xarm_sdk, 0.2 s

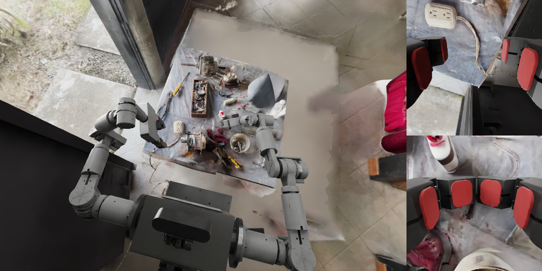R 673 -104 17, 31 20 -93, 43 -90 -4, 1. L 415 289 189, 3 -10 -99, -95 -31 0, 106. Camera 128 -36 1303, 30 7 -95, 23 -97 0
right.set_servo_cartesian([672.8, -103.9, 17.1, -177.3, -21.5, 24.7])
right.set_gripper_position(9)
left.set_servo_cartesian([415.0, 288.6, 188.8, 179.8, -6.3, -71.9])
left.set_gripper_position(850)

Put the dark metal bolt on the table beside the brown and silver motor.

right.set_servo_cartesian([678.8, -106.1, 17.2, -178.4, -22.9, 32.5])
right.set_gripper_position(0)
